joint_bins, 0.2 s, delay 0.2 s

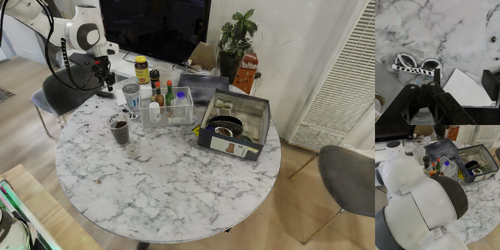R joints 36 34 -9 -99 8 133 22, 583 320 162, -4 1 -100, 0 100 1, 58. Camera 131 -473 735, 59 41 -70, 59 -81 3

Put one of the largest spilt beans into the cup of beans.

134 136 129 134 128 130 142 167
